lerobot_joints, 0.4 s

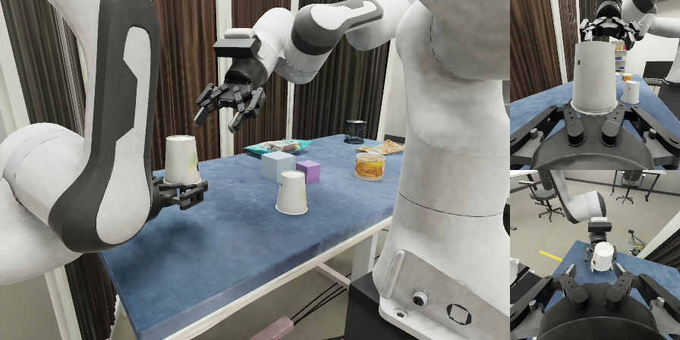R joints -10 69 73 -104 -33 151 -101, 379 378 201, -29 70 -65, 91 42 4, 79. L joints 56 41 3 -121 -61 84 120, 384 440 88, 46 -88 -8, -89 -46 0, 61. Camera -152 632 302, 79 -52 -32, -55 -84 0
{"right_j1.pos": -10.0, "right_j2.pos": 69.4, "right_j3.pos": 73.4, "right_j4.pos": -104.5, "right_j5.pos": -33.3, "right_j6.pos": 151.1, "right_j7.pos": -100.6, "right_grip.pos": 93, "left_j1.pos": 55.6, "left_j2.pos": 41.3, "left_j3.pos": 2.6, "left_j4.pos": -120.6, "left_j5.pos": -60.8, "left_j6.pos": 83.8, "left_j7.pos": 120.0, "left_grip.pos": 72}

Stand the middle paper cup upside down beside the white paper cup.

{"right_j1.pos": 1.5, "right_j2.pos": 76.1, "right_j3.pos": 71.5, "right_j4.pos": -90.7, "right_j5.pos": -32.0, "right_j6.pos": 149.2, "right_j7.pos": -102.4, "right_grip.pos": 93, "left_j1.pos": 55.6, "left_j2.pos": 41.3, "left_j3.pos": 2.6, "left_j4.pos": -120.6, "left_j5.pos": -60.8, "left_j6.pos": 83.8, "left_j7.pos": 120.0, "left_grip.pos": 72}
